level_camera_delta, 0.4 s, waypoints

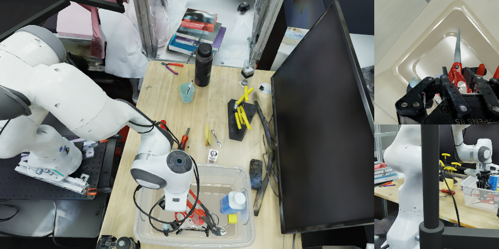R -50 935 202, -10 99 -9, 73 13 67, 35. Camera 977, 0 86 50, 100 0 0

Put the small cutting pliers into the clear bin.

R499454501500500500499
